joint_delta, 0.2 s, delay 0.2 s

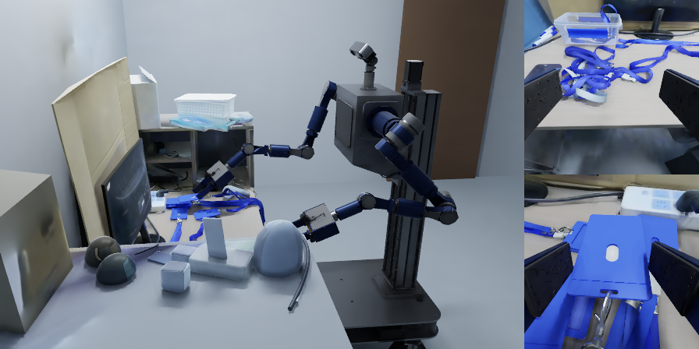R joints -68 100 93 -73 8 43 -22, 695 -162 80, 78 22 -58, 27 -96 0, 67. L joints -43 -89 108 -144 32 33 -21, 385 392 133, 92 -1 -38, 0 -100 1, 86. Camera 614 1772 869, -10 -93 -34, -99 11 0

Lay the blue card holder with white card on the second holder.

R448494440435559567453489 L498503499497497504499500
